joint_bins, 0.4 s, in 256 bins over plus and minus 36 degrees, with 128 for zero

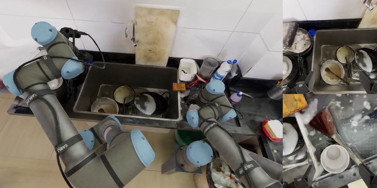R joints -66 -56 -143 -64 85 43, 306 -343 137, 16 -6 -98, -34 -94 0, 87. L joints -47 -53 -109 -86 72 40, 373 357 427, 49 0 -87, -1 -100 -1, 88. Camera -169 3 1008, 53 3 -85, 9 -100 2

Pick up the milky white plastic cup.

124 103 110 172 128 124 255 128 128 128 128 128 128 255
